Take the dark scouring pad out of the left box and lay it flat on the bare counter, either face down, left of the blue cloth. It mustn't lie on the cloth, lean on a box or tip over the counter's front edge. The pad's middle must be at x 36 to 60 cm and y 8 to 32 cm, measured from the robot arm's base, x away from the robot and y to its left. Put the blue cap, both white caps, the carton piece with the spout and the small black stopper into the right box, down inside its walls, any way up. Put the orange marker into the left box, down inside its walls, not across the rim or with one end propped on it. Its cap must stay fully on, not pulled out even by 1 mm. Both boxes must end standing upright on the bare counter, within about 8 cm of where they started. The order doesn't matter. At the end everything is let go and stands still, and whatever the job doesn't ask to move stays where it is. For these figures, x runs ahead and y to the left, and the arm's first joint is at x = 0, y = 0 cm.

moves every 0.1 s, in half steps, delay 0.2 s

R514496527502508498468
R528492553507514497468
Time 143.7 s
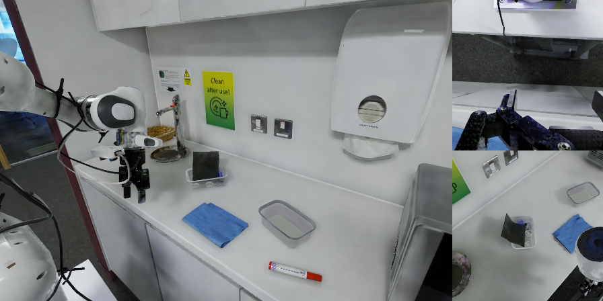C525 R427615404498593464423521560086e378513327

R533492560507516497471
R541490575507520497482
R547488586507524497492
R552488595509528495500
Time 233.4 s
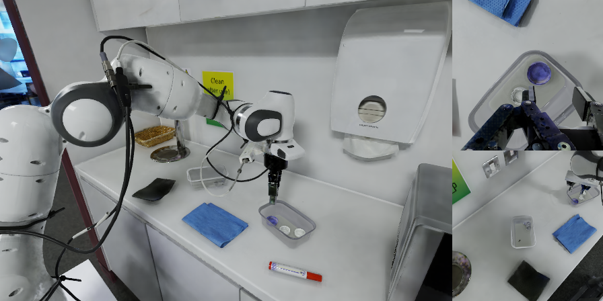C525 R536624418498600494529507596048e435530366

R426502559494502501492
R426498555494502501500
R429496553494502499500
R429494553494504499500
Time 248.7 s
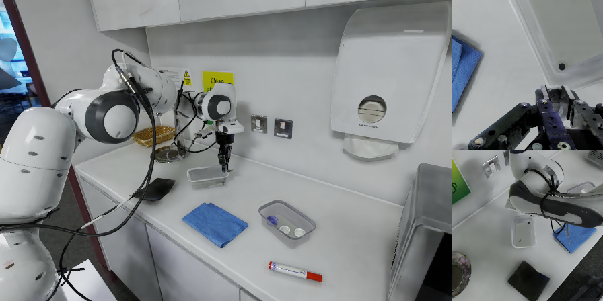C525 R497626469496599487524513596020e429537383

R542494416504492499490
R531494430504494499490
R534494428504494499490
R534494424504494499490
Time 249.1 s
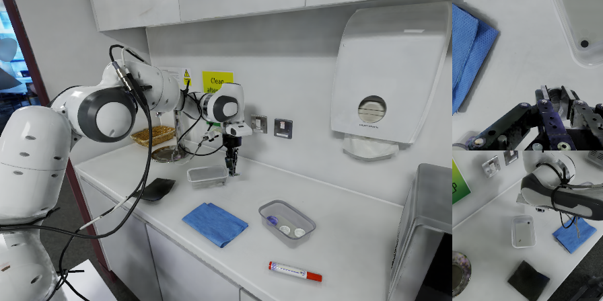C525 R503625461496599487524513596020e429534379

R541496417504492499490
R531496432504492499490
R532496428506494499490
R534494426506494499490
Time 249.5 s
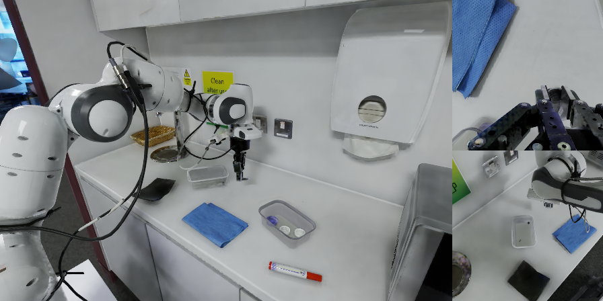C525 R511624450496599487524514596020e431532376

R540494417506494499490
R529494434506494499490
R531494432506494499490
R533496430506494499490
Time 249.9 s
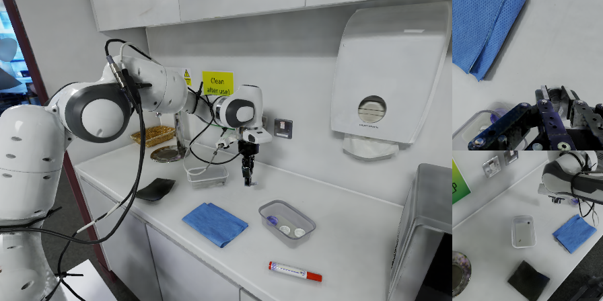C525 R518624440497599487524514596020e432531372

R539496421506494501490
R528496436506494501490
R531496434506494501490
R533496434506494499490
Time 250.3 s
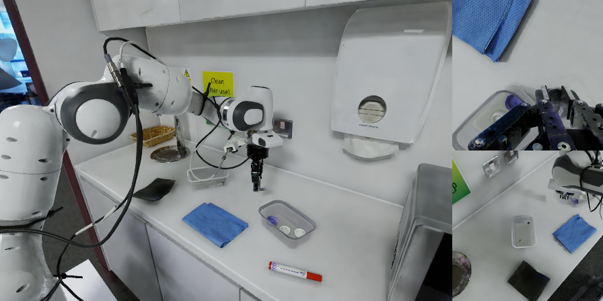C525 R525624430497599487524514596020e433531370

R540496425506494499490
R530496442506494499490
R530512442506494499490
R531526444506494499490
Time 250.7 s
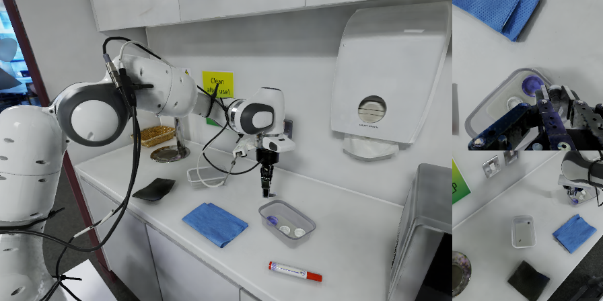C525 R532623421497599486524514596020e435531367

R533536443506494499490
R525532457506494501490
R517542472506494501490
R508546489508494499490
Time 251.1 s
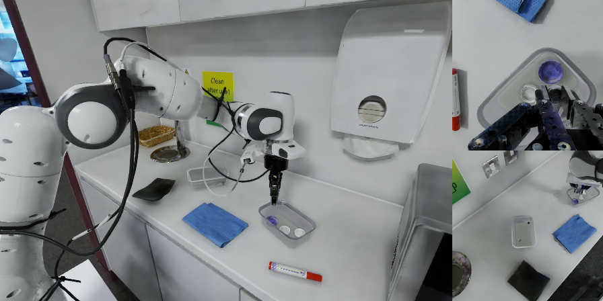C525 R537625413497599486524514596020e437531365

R503548496508494499490
R501546496508494499490
R501538494508496499490
R499526494508496499490
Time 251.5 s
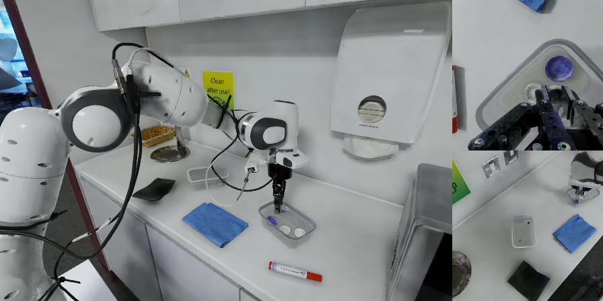C525 R539631410497599486523514596020e439532365

R499522496508496499490
R499522496508496499490
R498524498508496499490
R499524496508496501490
